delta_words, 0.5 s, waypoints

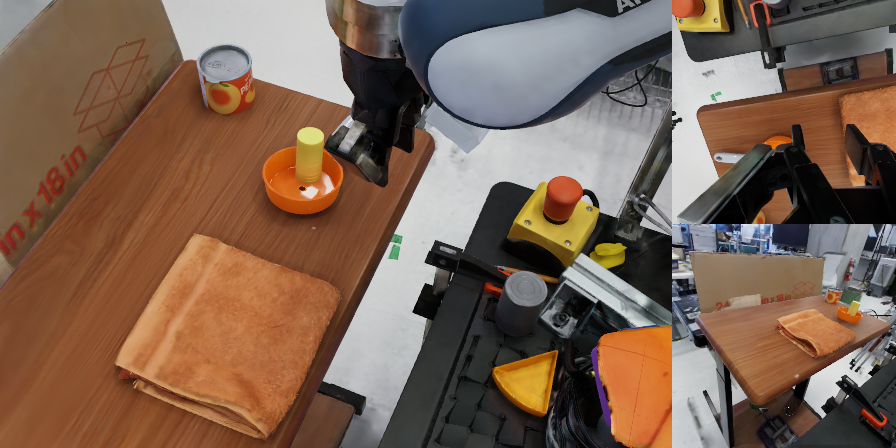R 45 529 474, 4 99 13, -56 13 -82, 38. Camera 735, 0 80 60, 100 0 0

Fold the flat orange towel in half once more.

R left 137 down 103 near 132 tipaway 1 ccw 11 tipright 3 open 1
